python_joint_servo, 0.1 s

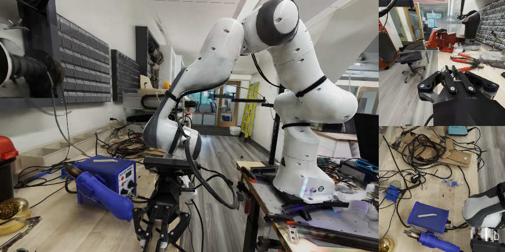R joints 19 36 -5 -125 102 107 19, 479 346 72, 4 96 -26, 100 -4 0, 18. Camera 417 566 361, 2 -98 -19, -100 -3 5
arm.servo_j([0.334, 0.622, -0.091, -2.185, 1.780, 1.875, 0.333])
arm.gripper.move(0.018)

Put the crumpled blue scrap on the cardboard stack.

arm.servo_j([0.334, 0.588, -0.092, -2.204, 1.773, 1.881, 0.348])
arm.gripper.move(0.017)
